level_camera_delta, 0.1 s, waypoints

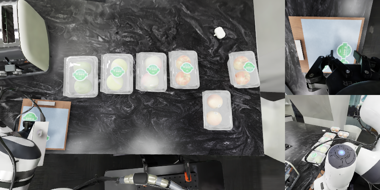R -351 682 -92, 0 100 0, -6 0 -100, 68. Camera 700, 11 99 13, 99 -11 0

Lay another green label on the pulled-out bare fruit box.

R502499500500502500501
